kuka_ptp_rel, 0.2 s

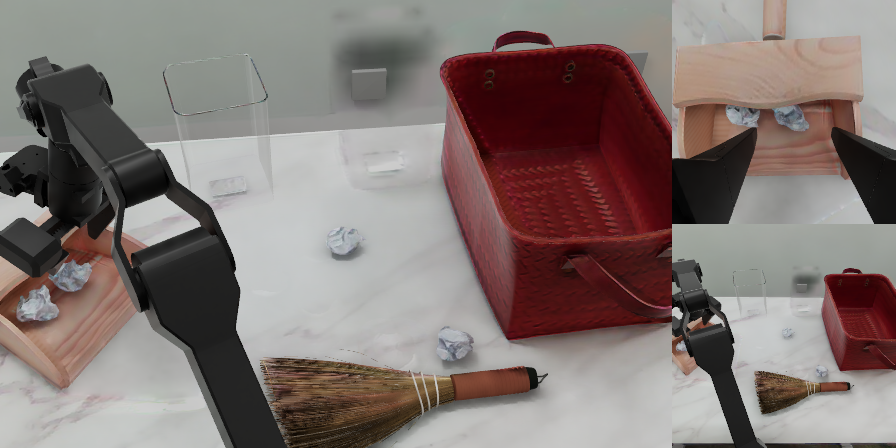R joints 7 139 131 -68 -9 -28, 519 88 74, 21 18 -96, 59 -81 -2, 68. Camera -262 117 762, 67 -32 -67, -43 -90 0

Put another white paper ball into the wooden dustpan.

PTP_REL {A1 -2.64, A2 -2.61, A3 -2.56, A4 0.07, A5 0.07, A6 2.25}
GRIP(68.1)
